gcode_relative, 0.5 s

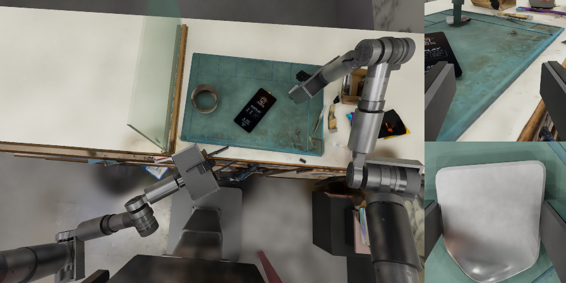R 595 -304 271, 12 12 -99, 70 -71 0, 44. L 342 -67 326, 53 -84 -15, -85 -53 -1, 40. Camera 250 -24 997, 20 1 -98, 8 -100 0

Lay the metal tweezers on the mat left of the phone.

T1 G91 G1 X0.3 Y-0.1 Z-2.2 A0.2 B0.0 C0.0 S59.5
T2 G91 G1 X0.0 Y0.0 Z0.0 A0.0 B0.0 C0.0 S40.5
